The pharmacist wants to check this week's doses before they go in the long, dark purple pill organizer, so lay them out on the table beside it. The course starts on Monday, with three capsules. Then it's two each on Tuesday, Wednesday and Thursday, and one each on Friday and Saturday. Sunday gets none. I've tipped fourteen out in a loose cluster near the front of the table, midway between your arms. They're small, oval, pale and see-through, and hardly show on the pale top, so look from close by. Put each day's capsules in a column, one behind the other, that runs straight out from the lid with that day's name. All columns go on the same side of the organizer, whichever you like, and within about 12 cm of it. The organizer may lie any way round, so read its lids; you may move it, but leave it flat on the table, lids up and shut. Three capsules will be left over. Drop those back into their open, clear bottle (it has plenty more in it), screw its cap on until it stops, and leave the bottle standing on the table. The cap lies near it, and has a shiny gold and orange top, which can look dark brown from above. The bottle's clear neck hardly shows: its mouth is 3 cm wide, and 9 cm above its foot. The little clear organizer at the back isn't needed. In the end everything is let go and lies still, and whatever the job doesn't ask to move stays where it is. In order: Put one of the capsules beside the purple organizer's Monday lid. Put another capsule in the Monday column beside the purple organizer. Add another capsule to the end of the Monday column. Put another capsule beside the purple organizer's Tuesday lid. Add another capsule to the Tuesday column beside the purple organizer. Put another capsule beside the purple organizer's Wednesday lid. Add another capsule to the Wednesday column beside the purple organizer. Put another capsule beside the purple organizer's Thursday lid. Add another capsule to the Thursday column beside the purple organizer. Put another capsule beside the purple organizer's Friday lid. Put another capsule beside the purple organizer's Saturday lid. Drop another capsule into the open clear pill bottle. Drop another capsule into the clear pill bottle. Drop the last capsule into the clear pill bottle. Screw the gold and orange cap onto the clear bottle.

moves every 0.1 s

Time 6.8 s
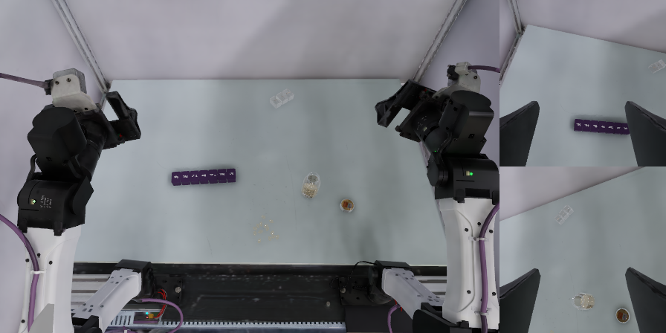C560 R576648369496532595592537491085 L427639362495523597598483510085

L510511496497503502475
L520522492493506504475
L533538486488511506482
L538549482485512509500
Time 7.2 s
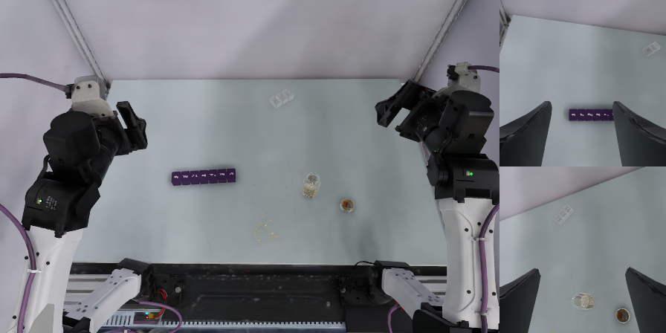C560 R576648369496532595592537491085 L435645360504530595599486500060

L538554479483512510500
L538556479483511511500
L536556480483510511500
L536557481483509511500
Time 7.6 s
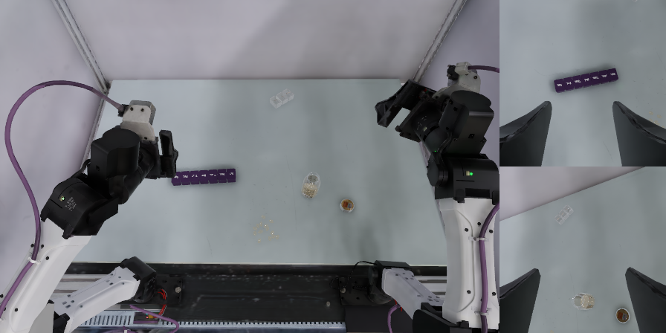C560 R576648369496532595592537491085 L449659353517544588599495484060

L537558482482509511500
L538558482482510511500
L539558481482510511500
L540556480483511511500
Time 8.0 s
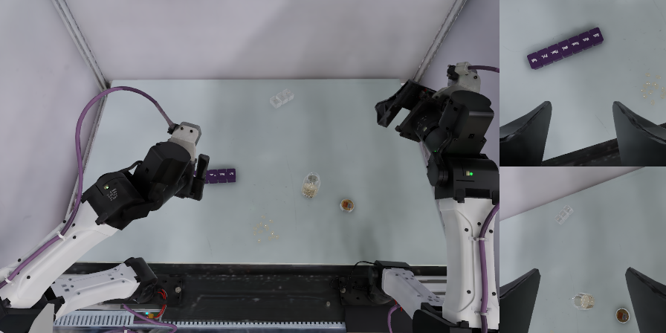C560 R576648369496532595592537491085 L464679346524564573594503466060

L541555480483511510500
L542555480483512509500
L544556479482513509500
L548552478483514506500
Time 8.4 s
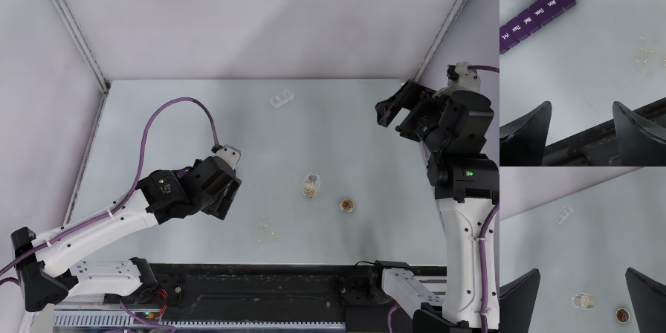C560 R576648369496532595592537491085 L477697340522580556587510452060

L552551479483515505500
L552552478482515505500
L552553478482515505500
L553551477482516505500
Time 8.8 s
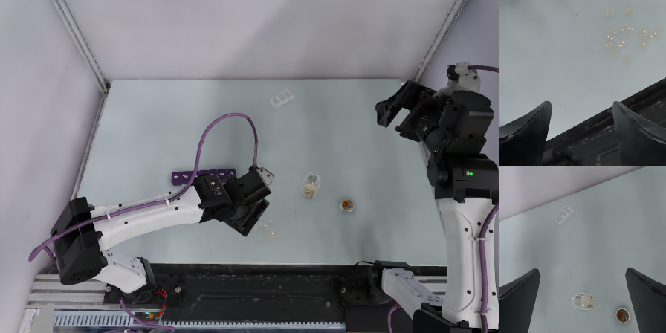C560 R576648369496532595592537491085 L490716334518591537578509439060

L549542481485514503500
L547533485487513500500
L535521492492509497500
L525514496496506495500
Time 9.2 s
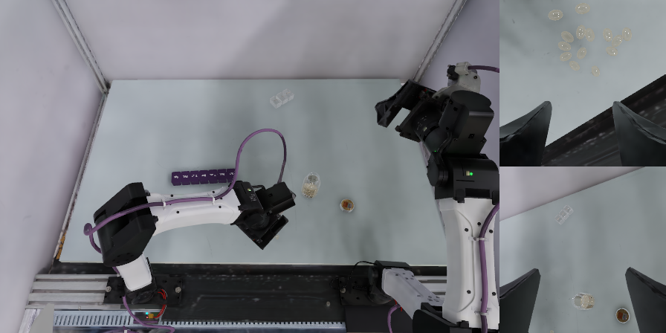C560 R576648369496532595592537491085 L500730329516596522571504430060

L516505498498504495500
L512500499500503496500
L507500498499503498500
L504500498
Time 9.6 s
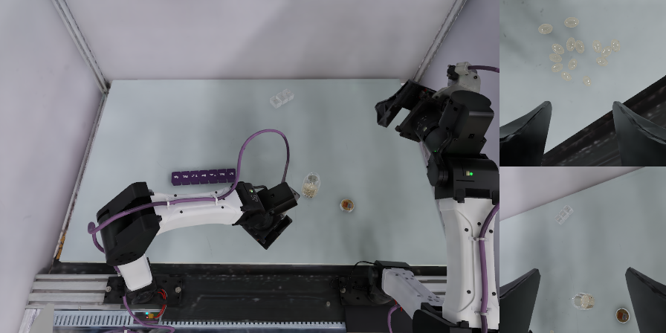C560 R576648369496532595592537491085 L503730329520595523571502429060

L502501498
L502501498
L502501499
hold
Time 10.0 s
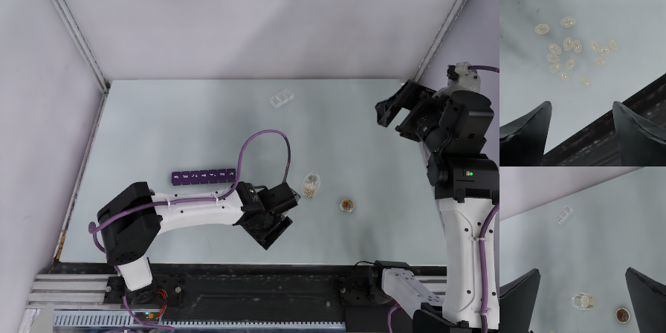C560 R576648369496532595592537491085 L503731329520596521570502428060

hold
L502498500
L502498501
L501498501
L501498501
L501498501
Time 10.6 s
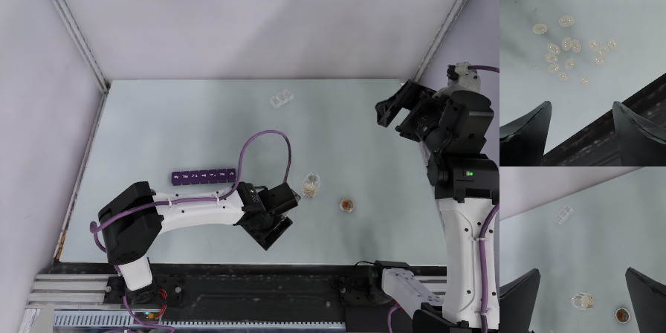C560 R576648369496532595592537491085 L503731329520596521569501428060

L503503501501499499460
L505508502501499499460
L507513503501499499469
L507517503
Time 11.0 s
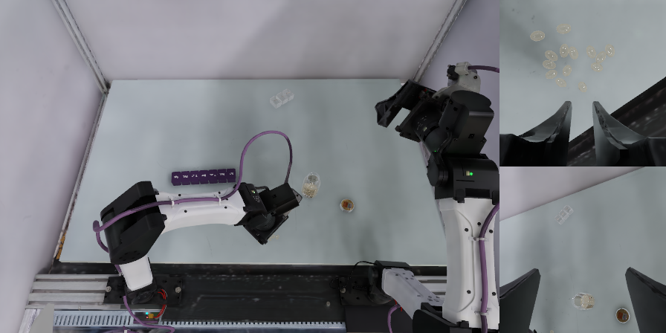C560 R576648369496532595592537491085 L504732329521596521569501428020

L504515502
L502514500
L500512500
L498514499
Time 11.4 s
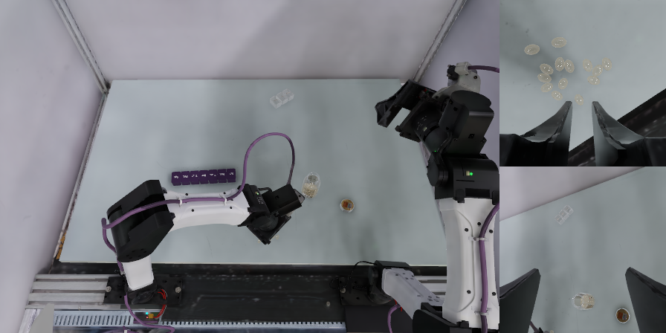C560 R576648369496532595592537491085 L507735330522595522569500428019

L495514498
L493516497499499503500
L491516496499499503500
L491518496499499503500
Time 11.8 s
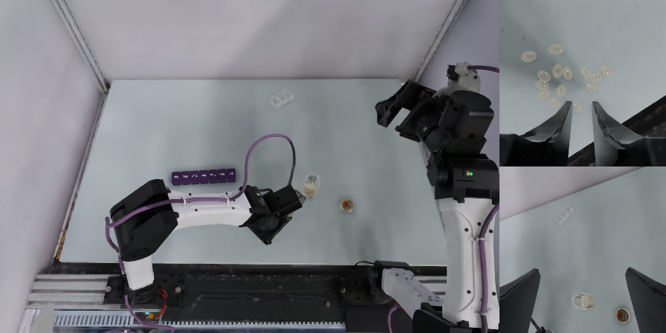C560 R576648369496532595592537491085 L507737331523595522569500428019

L491516496499499503500
L491513496499499503500
L492510496
L492509496
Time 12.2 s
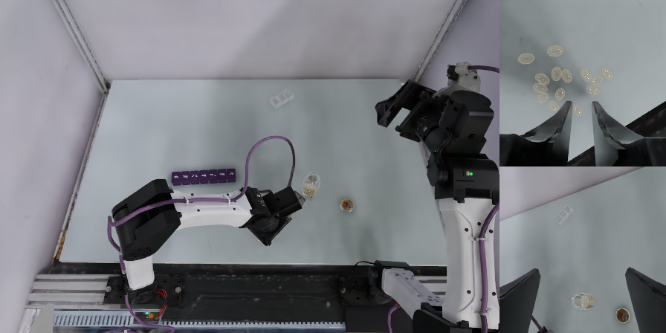C560 R576648369496532595592537491085 L507738331522595522569500428019

L492508496
L491508496
L492508496
L494506497
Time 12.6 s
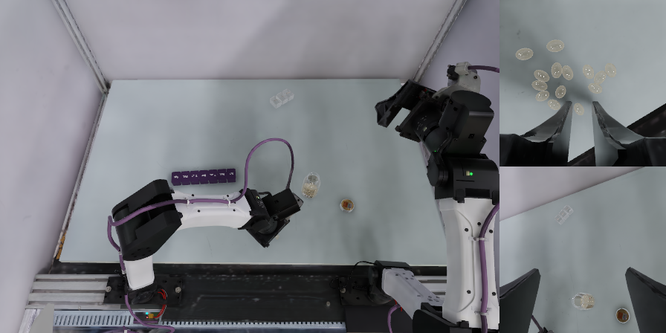C560 R576648369496532595592537491085 L505740330521596521569501428019

L497502499
hold
hold
hold
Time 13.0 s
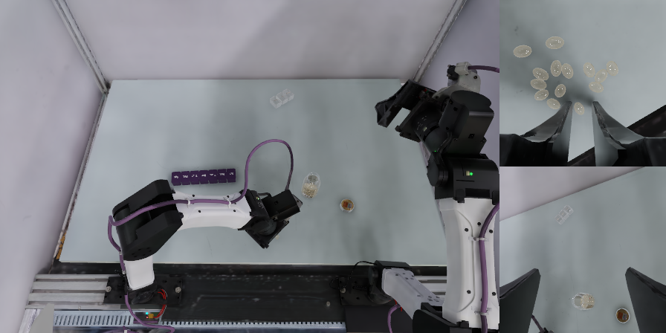C560 R576648369496532595592537491085 L505740329520596521569501428019

L500499501500500500487
L500499501500500500487
L500499501500500500492
hold
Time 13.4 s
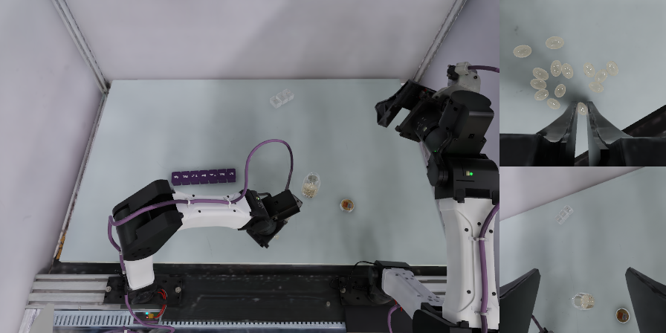C560 R576648369496532595592537491085 L505740329520596521569501428008

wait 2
L500495500
L501490500
L500483500
L501475501
L503466502
L505458502501500497500
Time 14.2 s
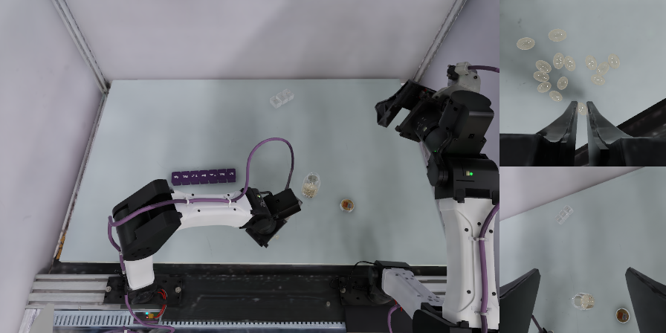C560 R576648369496532595592537491085 L504738329517597520569502428008

L500456508501497497500
L493457514501494497500
L479469530501486498500
L465481546501478498500
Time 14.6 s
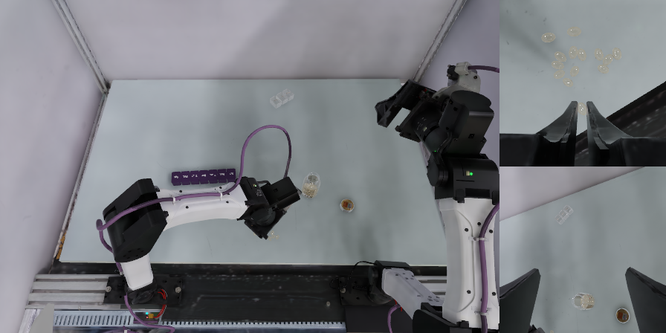C560 R576648369496532595592537491085 L502730333518596521574501432008

L456489557501473499500
L453494559501471499500
L452498556501472500500
L453500554501472500500
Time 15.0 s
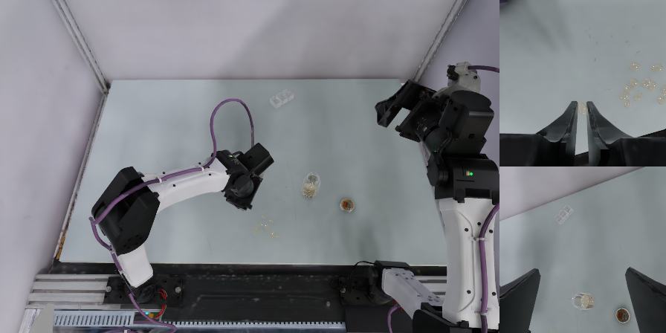C560 R576648369496532595592537491085 L489729352512596526590500457008

L456504551501474500500
L460507550501475500500
L474516537501482500500
L487521527502489500500
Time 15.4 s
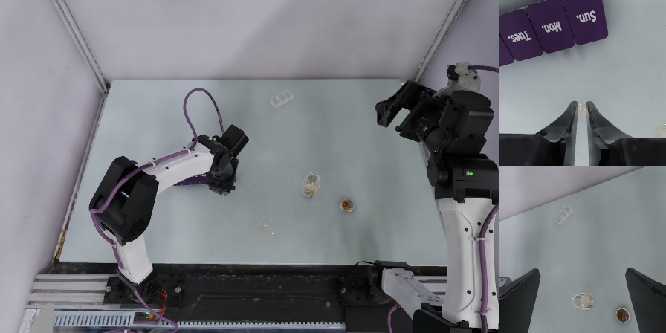C560 R576648369496532595592537491085 L476733364504597525598501480008

L499518517504495499500
L502515511504498499500
L500513506503498500500
L498511505
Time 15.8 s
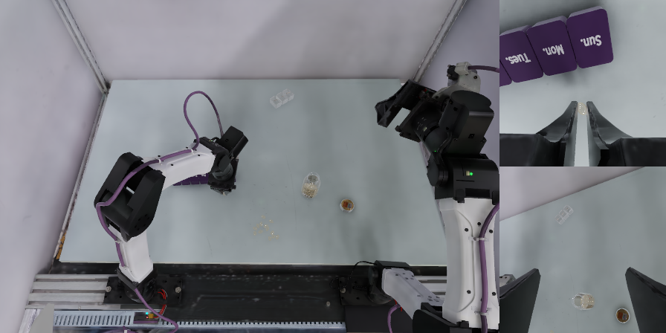C560 R576648369496532595592537491085 L477737366505596528598501482008

L498507504
L498505503
L497503503
L497503502
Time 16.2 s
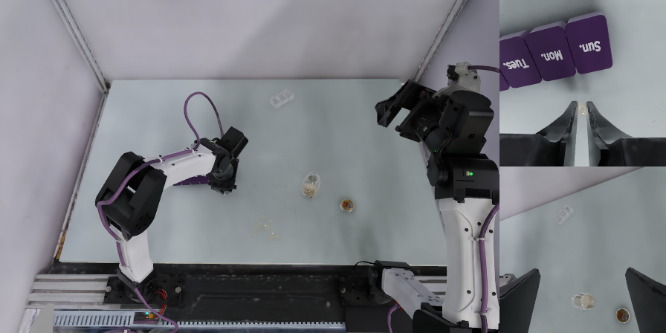C560 R576648369496532595592537491085 L477738367505596528598500482008

L497503501
L496503501
L497503501
L497503501
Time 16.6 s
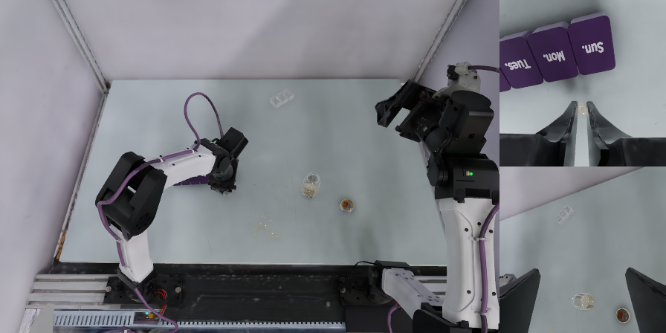C560 R576648369496532595592537491085 L477739367504596529598501482008

L498502501
hold
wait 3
L498499503
L496499506
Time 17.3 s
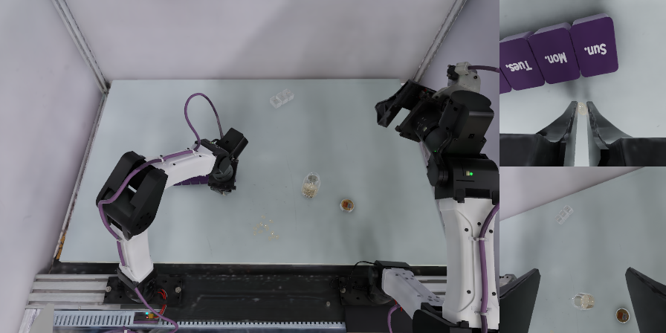C560 R576648369496532595592537491085 L476739367503596529599502483008

L496499505
L498499504
L501498502500502499513
L502498502500502499513
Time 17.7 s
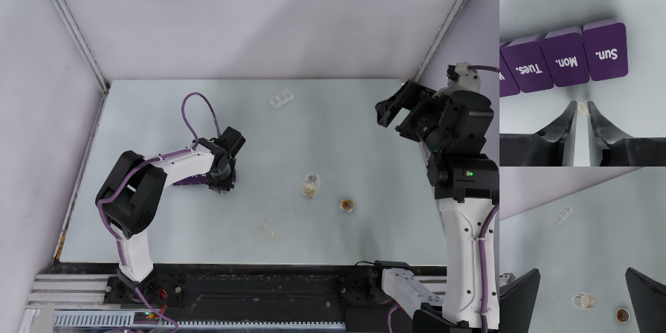C560 R576648369496532595592537491085 L475739368503596529599502485015

L502498502500502499511
L502498502
L502498501
L503498501
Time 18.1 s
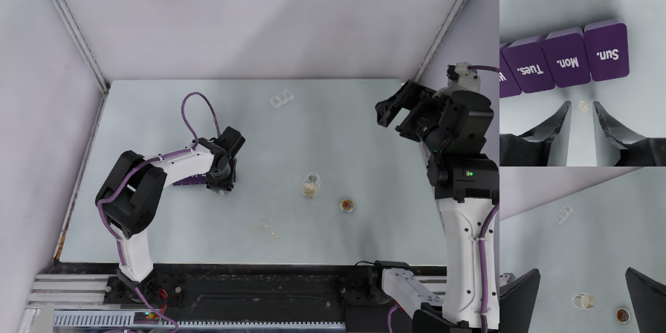C560 R576648369496532595592537491085 L475739368503596529599502484021

L503498501
L503495501
L503491501
L502484502
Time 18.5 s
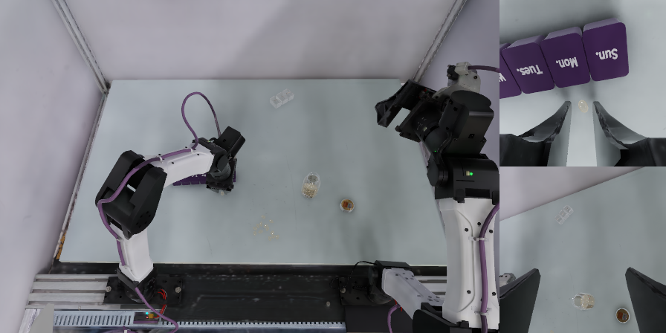C560 R576648369496532595592537491085 L475739368503596529599502483021

L502477502
L507470498501504499500
L511466493501508500500
L522471483500517500500
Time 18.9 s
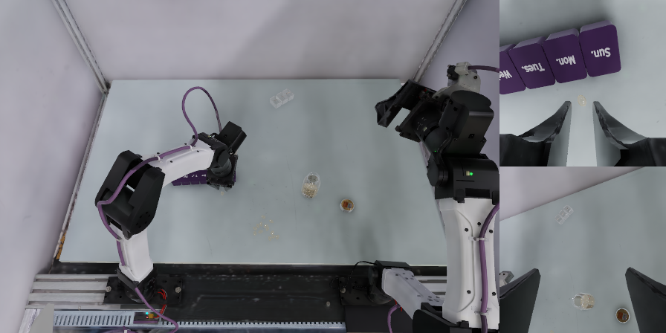C560 R576648369496532595592537491085 L476735369503596528598503480021

L533475476501525499500
L542481470501531498500
L544485468500534498500
L543485470501534498500
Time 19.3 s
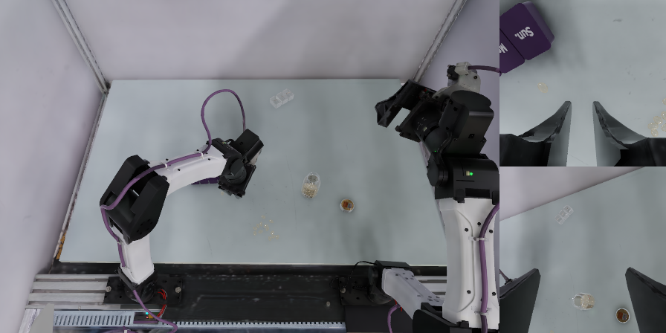C560 R576648369496532595592537491085 L487733361511596525589502454021

L543485472501534498500
L543488472501534498500
L543491471500535499500
L542495470499535500500
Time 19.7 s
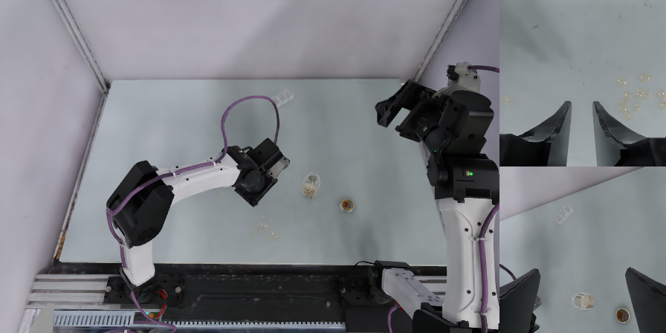C560 R576648369496532595592537491085 L500730354521595522569502427021

L542498469499535501500
L539502470498533501500
L536504471498531500500
L525508478498523500500
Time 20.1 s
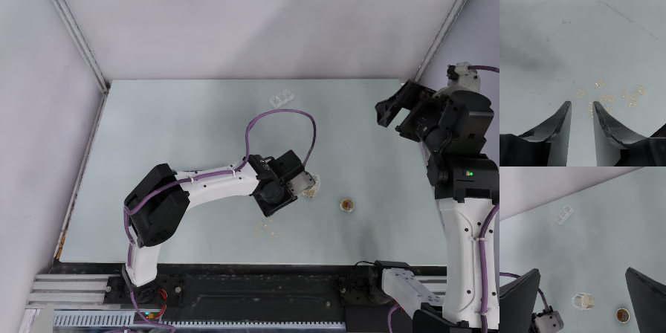C560 R576648369496532595592537491085 L511732346525596514543502410021

L514511484498515500500
L508507491499508499500
L507502494500505499500
L506501494500503499500
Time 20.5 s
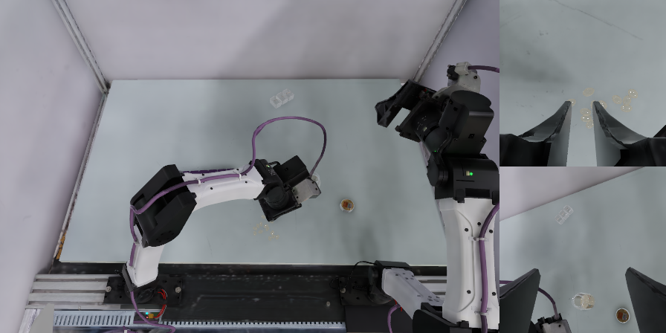C560 R576648369496532595592537491085 L513734345526596511535502406021

L504501493
L504501494
L503501495
L503501495
L503501495
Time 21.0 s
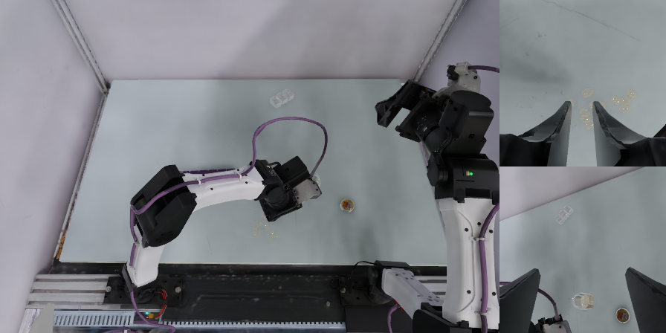C560 R576648369496532595592537491085 L514734344526596511534502406021

L502501496
L500501498
hold
hold
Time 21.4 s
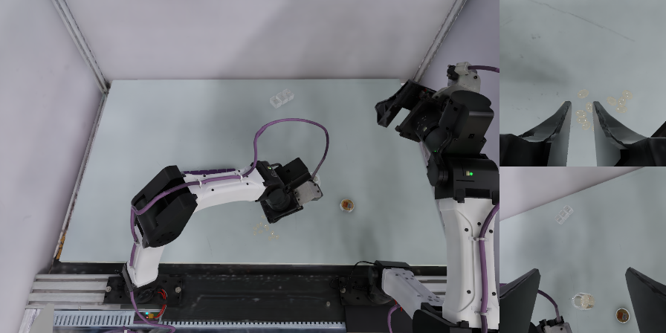C560 R576648369496532595592537491085 L514734343527596511533501406021

hold
L499505500
L499508500
L499511499
L498513499
L498514499
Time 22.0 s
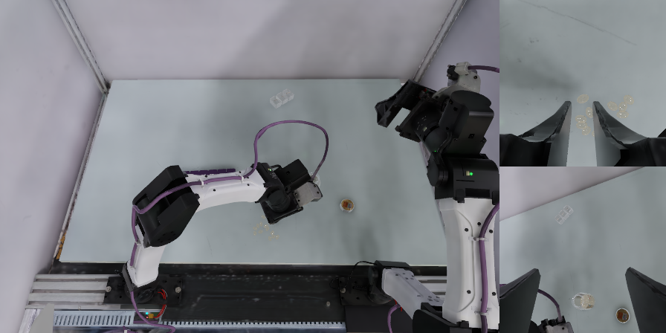C560 R576648369496532595592537491085 L515736343527596511533501406021

L498513499
L498513499
L498509499
L499506500
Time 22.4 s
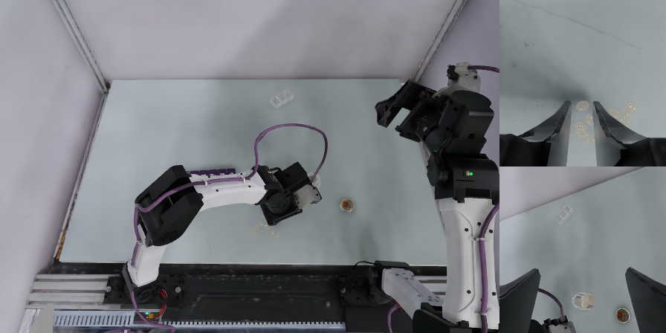C560 R576648369496532595592537491085 L514739343527596511533501406021

L499503500
L498503500
L498503499
L498503499
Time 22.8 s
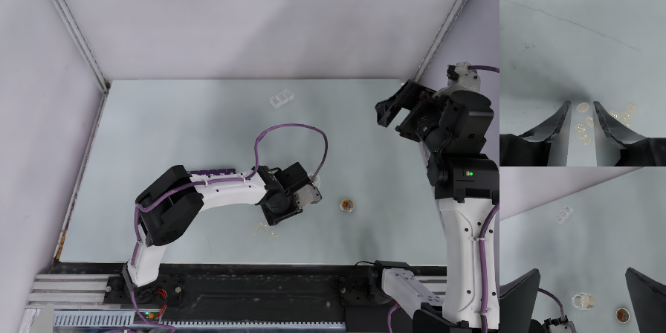C560 R576648369496532595592537491085 L515739344527596511533501406021

L497503499
L497502499
L498501499
hold
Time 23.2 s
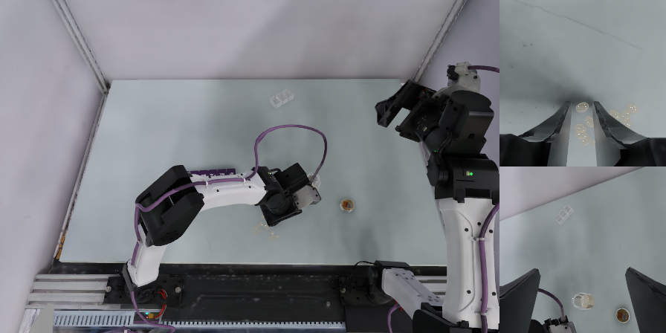C560 R576648369496532595592537491085 L514740343527596510533501406021

hold
hold
L500500500499500500485
L500500500500500500485
L500500500500500500490
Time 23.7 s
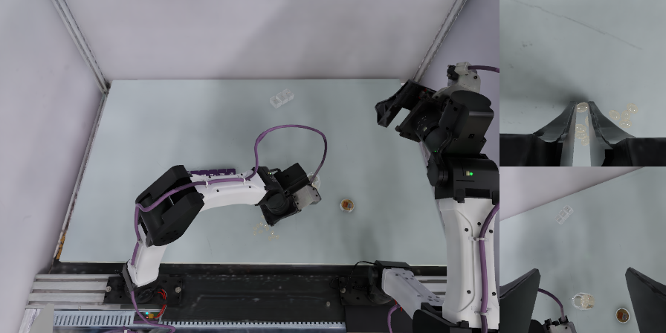C560 R576648369496532595592537491085 L514740343527596510533501406011

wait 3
L500496500
L500492500
L500484500
L500477500
L493469504500496500490
L490462509501492498490
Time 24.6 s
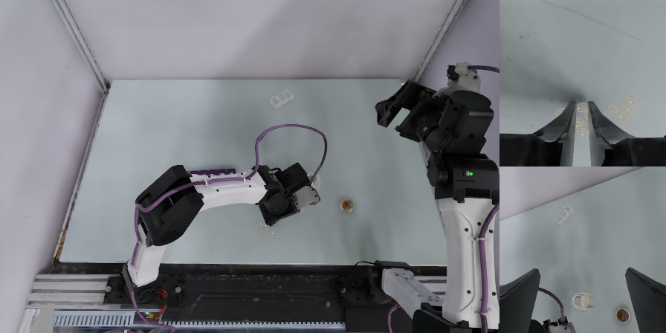C560 R576648369496532595592537491085 L513739342524597509533500406011

L475464518502483497490
L461467527503474496490
L448473533503467496490
L440482533503464499490
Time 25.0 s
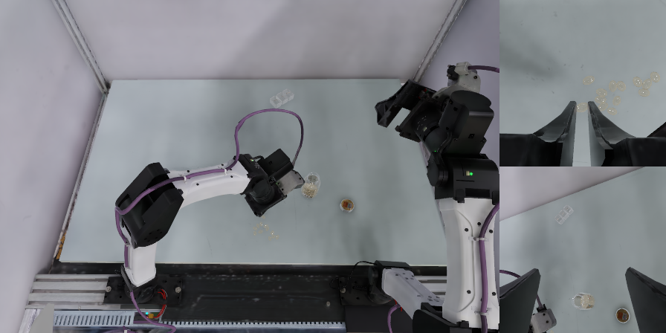C560 R576648369496532595592537491085 L504733347524596512549498413011

L442487532503464500490
L445489532504464499490
L446490531504466499490
L448491532505466499490
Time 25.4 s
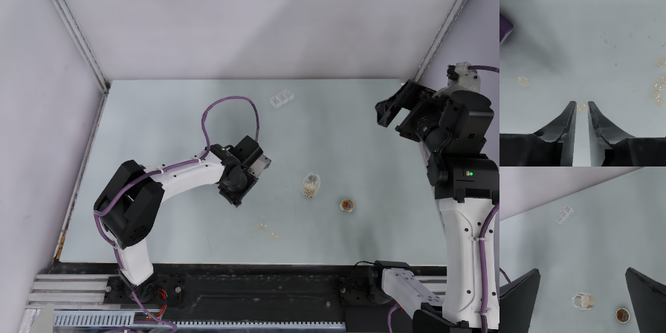C560 R576648369496532595592537491085 L484733356516597518578499438011

L464500526506475499490
L478509519506483499490
L491512511506491499490
L497510509506495499490
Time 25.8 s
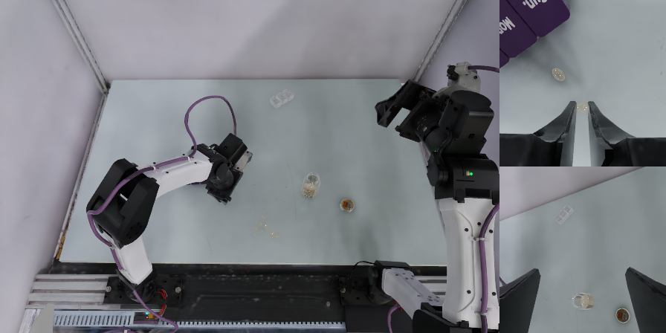C560 R576648369496532595592537491085 L477737359513597521587499450011

L499505511506496499490
L499504511505497499490
L498502510504497500490
L496502508503497501490
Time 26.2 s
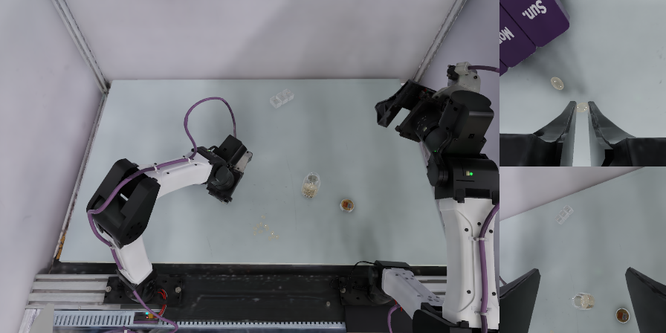C560 R576648369496532595592537491085 L478738360515596523587498451011

L495501507503497501490
L495500506502497502490
L495500506502497502490
L495500506502497502490
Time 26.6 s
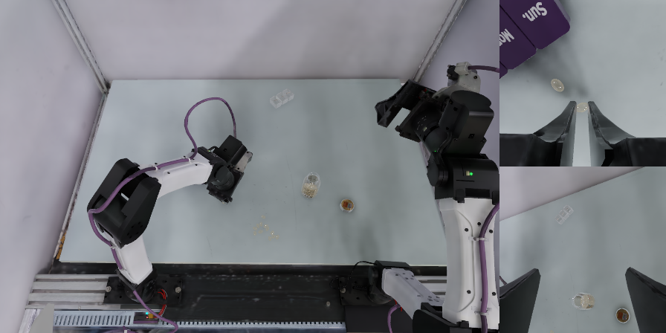C560 R576648369496532595592537491085 L478739360514596524587499451011

L495499505502497501490
L496499505502498501490
L498499504
L500499502
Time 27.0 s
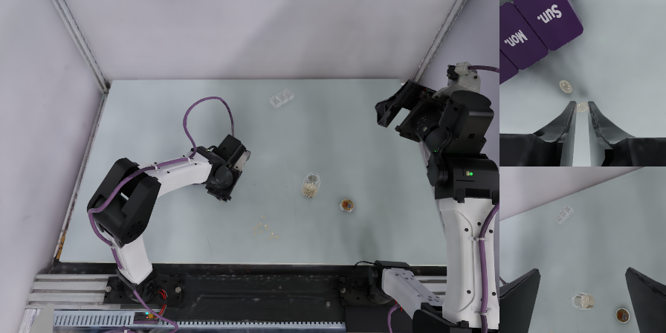C560 R576648369496532595592537491085 L477739361513596525588501453011

hold
hold
hold
L501499500500500499514
L501499500500500499513
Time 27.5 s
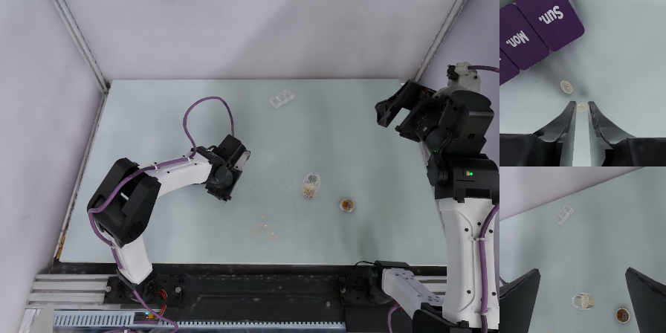C560 R576648369496532595592537491085 L477739362513596526588501453017

L501499499500500499512
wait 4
L500496499
L500492499
L500485500
